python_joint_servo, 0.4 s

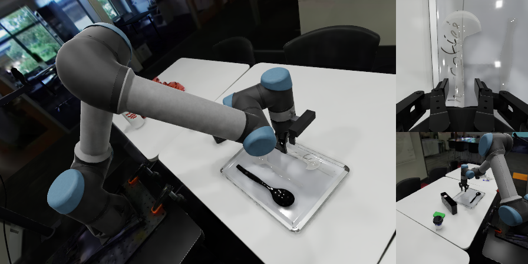R joints -221 -44 90 -136 -90 56, 600 -337 70, 0 0 -100, -99 11 0, 40. Camera 196 -630 677, 31 72 -62, 66 -63 -40
arm.servo_j([-3.849, -0.769, 1.579, -2.377, -1.573, 0.972])
arm.gripper.move(0.040)

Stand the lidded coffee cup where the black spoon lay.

arm.servo_j([-3.753, -0.976, 1.708, -2.298, -1.573, 0.897])
arm.gripper.move(0.085)
